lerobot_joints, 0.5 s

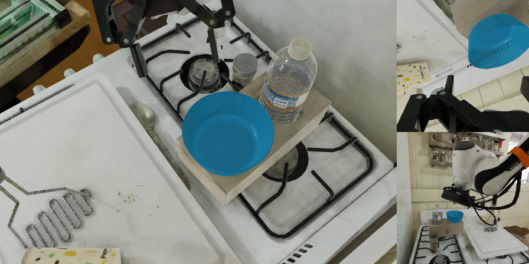R joints -10 -4 32 -133 -51 144 110, 567 158 228, 54 -30 -78, 69 69 21, 82. Camera 752 -13 548, -31 34 -89, 75 66 -1
{"j1.pos": -9.6, "j2.pos": -3.7, "j3.pos": 32.0, "j4.pos": -133.4, "j5.pos": -51.1, "j6.pos": 144.1, "j7.pos": 109.9, "grip.pos": 95}

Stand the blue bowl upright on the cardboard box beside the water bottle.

{"j1.pos": -9.0, "j2.pos": -6.8, "j3.pos": 32.0, "j4.pos": -134.8, "j5.pos": -47.1, "j6.pos": 142.7, "j7.pos": 105.9, "grip.pos": 100}
